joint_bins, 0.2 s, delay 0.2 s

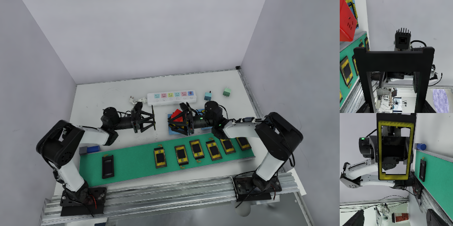R joints 40 98 43 45 -51 81, 245 -29 211, -2 99 -11, 1 -11 -99, 71. L joints -31 104 40 64 55 -92, 285 69 202, 6 -100 -2, 5 -1 100, 56. Camera -180 -6 967, 55 -1 -84, -6 -100 -3

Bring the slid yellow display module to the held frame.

135 127 140 91 141 113 191 147 122 121 131 143 127 112
